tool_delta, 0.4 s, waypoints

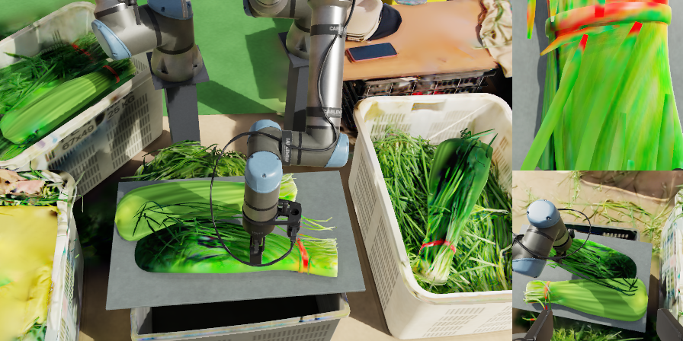R -164 638 895, 14 88 -46, -96 1 -27, 88. L 36 1152 687, 1 100 -6, -10 -5 -99, 66. Camera 1481, 2 77 63, 100 -3 0

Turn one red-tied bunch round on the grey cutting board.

L499500491500500500460
